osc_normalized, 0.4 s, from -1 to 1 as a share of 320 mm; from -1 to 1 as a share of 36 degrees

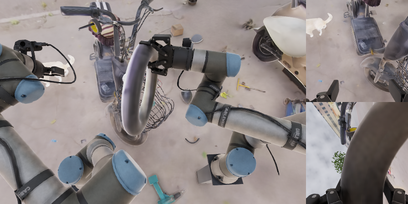R 323 34 1051, 28 96 -4, -33 6 -94, 68. L 374 444 894, 48 0 -88, 1 -100 0, 88. Camera -113 4 1463, 50 0 -87, -4 -100 -2

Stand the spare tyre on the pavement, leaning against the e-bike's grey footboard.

[-0.001, -0.002, 0.000, -0.017, 0.008, 0.003, 0.33, 0.000, 0.000, 0.000, 0.000, 0.000, 0.000, -1.00]
